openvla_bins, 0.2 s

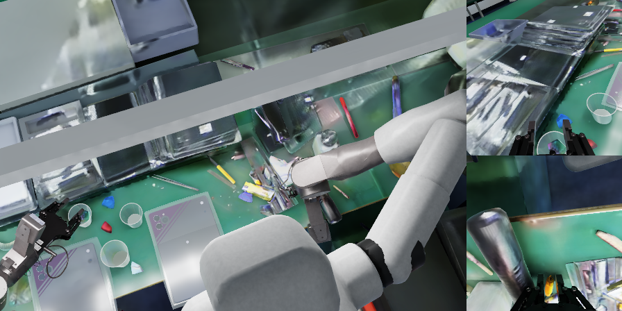R 186 96 1395, 8 18 98, -98 21 4, 16. L -386 127 1261, 48 -60 64, 81 58 -6, 37. Camera 1329, 0 -40 -92

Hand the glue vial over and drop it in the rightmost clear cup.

128 129 128 128 129 128 49 128 128 128 128 128 128 132
